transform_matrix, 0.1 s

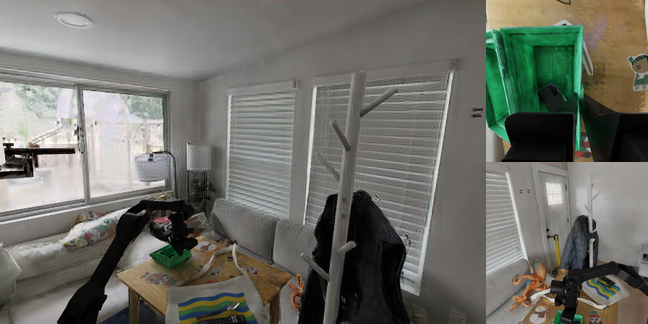R 438 195 53, 9 2 -100, 23 -97 0, 1. Camera -108 -745 653, 70 70 -15, 71 -70 4
matrix: 0.969 0.233 0.086 0.438 0.232 -0.973 0.020 0.195 0.088 0.001 -0.996 0.053; gripper: 0.001

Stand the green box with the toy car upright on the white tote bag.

matrix: 0.969 0.235 0.083 0.437 0.233 -0.972 0.028 0.195 0.087 -0.008 -0.996 0.063; gripper: 0.000
